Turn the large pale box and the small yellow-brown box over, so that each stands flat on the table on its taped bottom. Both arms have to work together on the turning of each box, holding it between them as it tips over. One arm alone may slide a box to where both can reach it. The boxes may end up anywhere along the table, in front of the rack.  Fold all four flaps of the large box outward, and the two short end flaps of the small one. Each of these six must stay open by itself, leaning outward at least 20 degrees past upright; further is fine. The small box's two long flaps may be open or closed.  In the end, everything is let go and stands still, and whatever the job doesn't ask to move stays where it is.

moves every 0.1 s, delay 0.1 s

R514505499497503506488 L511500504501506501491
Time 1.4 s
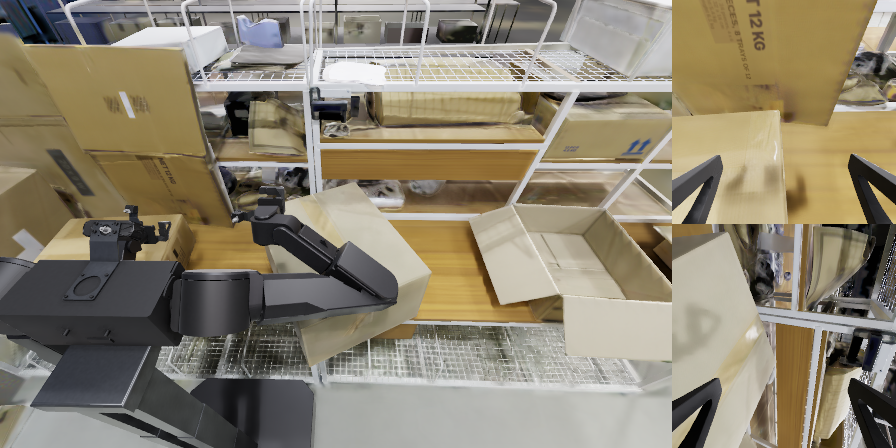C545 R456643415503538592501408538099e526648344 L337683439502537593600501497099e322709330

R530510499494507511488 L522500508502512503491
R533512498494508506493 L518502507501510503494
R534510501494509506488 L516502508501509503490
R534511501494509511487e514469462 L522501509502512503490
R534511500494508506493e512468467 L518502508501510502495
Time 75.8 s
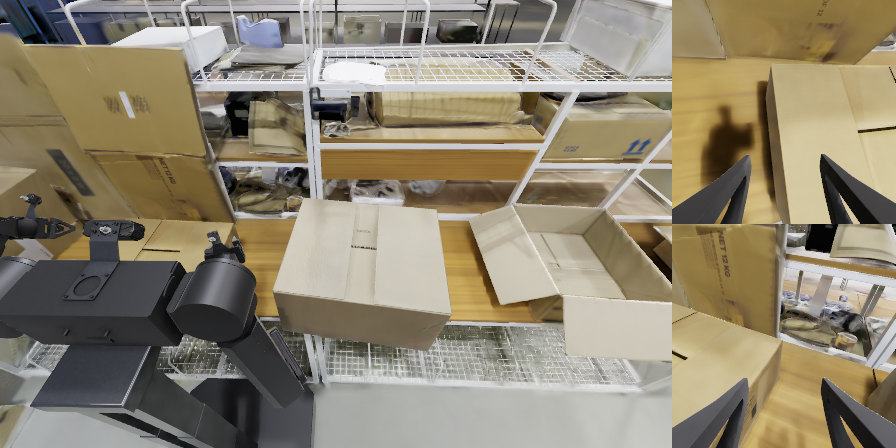C545 R409670407471517594595491531057e469707317 L270674427527570566596483478054e259657320

R506503495 L495495500
R506506497 L494497500
R506506497 L493497500
R505504498 L493497499
R503501499 L494498499
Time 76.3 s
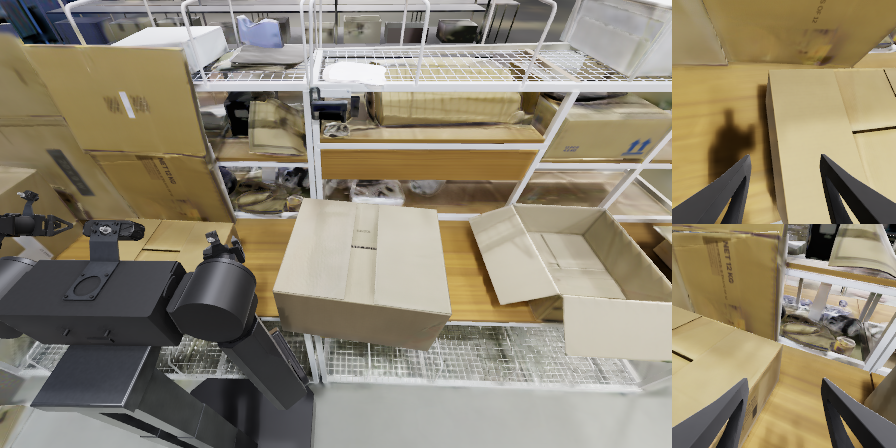C545 R410672406471518594594490532057e470707317 L270673427527570566596484479054e259655319

R502500499 L496499500
L497499500
L497499500
L498500500
hold
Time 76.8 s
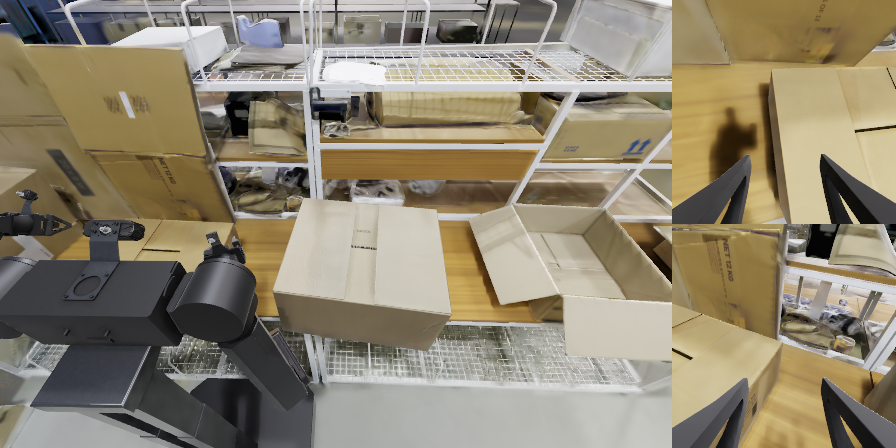C545 R410672406471518594594490531057e472706316 L269673427526571566597485479054e258654319

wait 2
R501500500e501500500
R505503500e509497501
R511506501499499498500e519493503
R516509502497499496500e530488505
R523509504497499496500e538483508
R528507505497499495500e546477511
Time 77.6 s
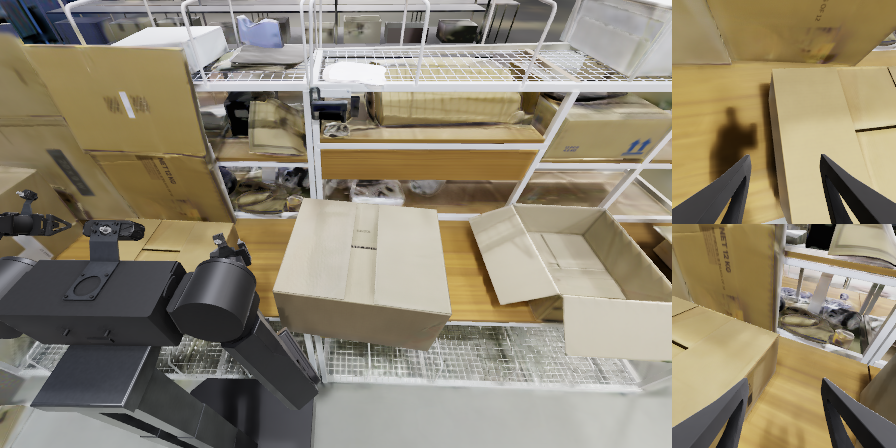C545 R415677405468525592593491535057e483701317 L269673427525571566597485479054e258654319

R537505508498500493500e552469513
R540501510498500493500e555462516
R547500512497501492500e556454516
R550496512496502491500e556446515
R556492513496504490500e553438514
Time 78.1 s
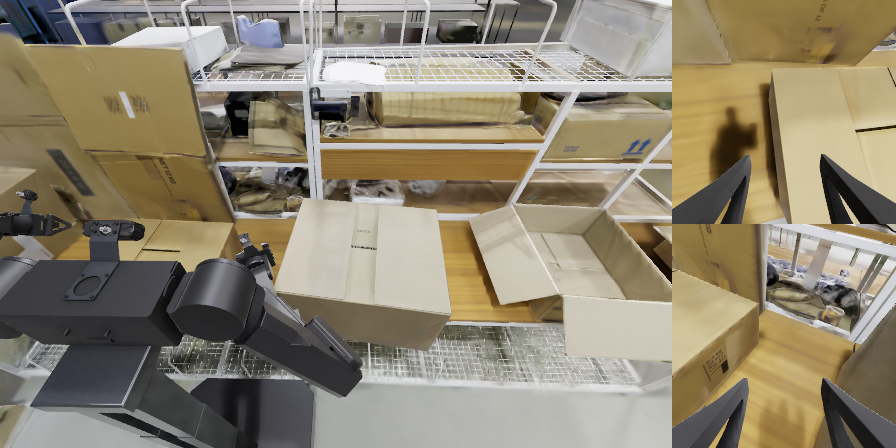C545 R437682406473539588592485535057e509680319 L269673427525571566597485479054e258654319

R556487512496504490500e549431513
R560482512496506488500e544424510
R561476511496508488500e537419508
R561470510497509488500e529416505
R559465507497509487500e520413502
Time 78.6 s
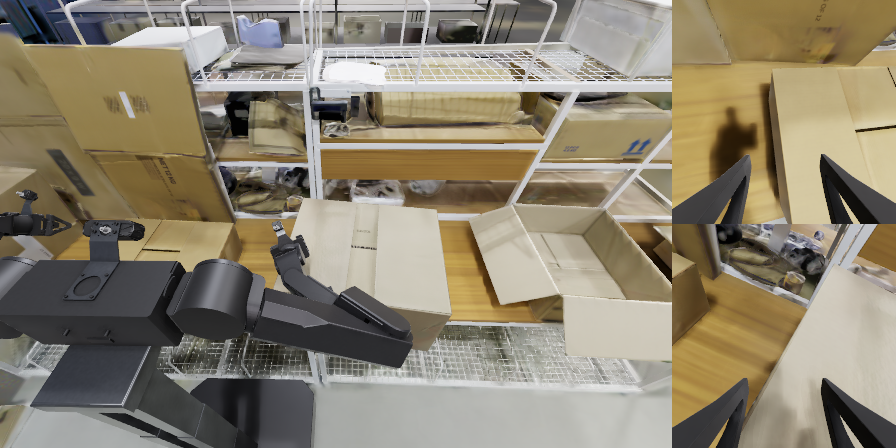C545 R464679408488554583593476528057e528648322 L269673427525571566597485479054e258654319

R557460506498511487500e512414499
R554456504499512487500e504416497
R549455501499511488500e496420494
R545456497499512488500e490425491
R540455496500512489500e485432491
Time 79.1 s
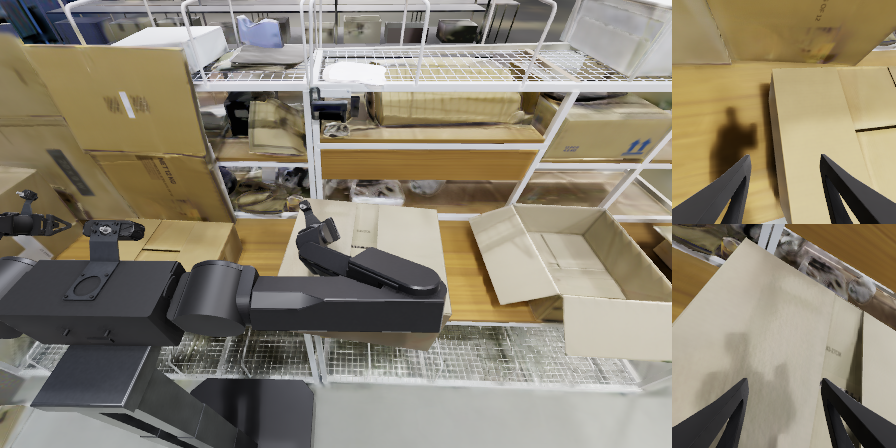C545 R492662407517561577591460511057e532606321 L269673427525571566597485479054e258654319

R532461494500510490500e482440492
R528463493501510491500e481449491
R523464494501509492500e482458490
R517467496502507493500e484467490
R512474498503505495500e487477492
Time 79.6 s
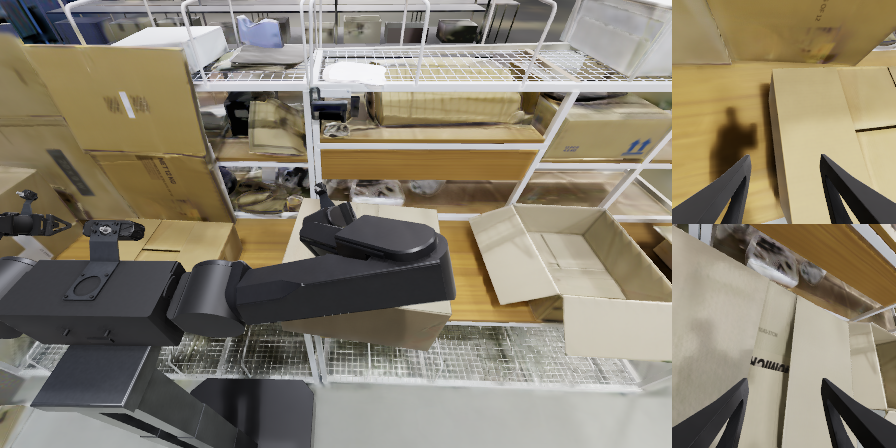C545 R508644403542559569584445495057e524579318 L269673427525571566597485479054e258654319

R506483499503502497500e492486494
R502490500e497495495
R501494500
R501495501
R501496501
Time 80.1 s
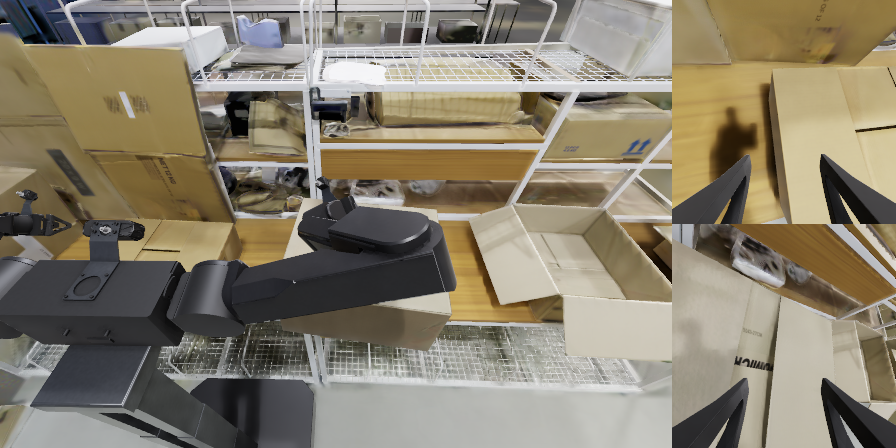C545 R509641402545557569582443494057e521573317 L269673427525571566597485479054e258654319

R501496501
R501496501
R501497500
hold
hold
